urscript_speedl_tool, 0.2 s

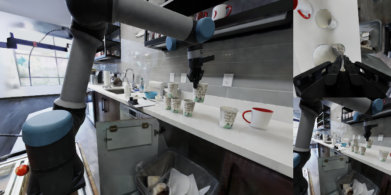R 295 56 656, 20 97 12, -82 23 -52, 7. Camera 293, 1 21 98, 100 -3 0

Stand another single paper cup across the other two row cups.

speedl(in_tool([-0.217, -0.033, 0.008, 0.00, 0.00, 0.00]), a=5)
rq_move(234)
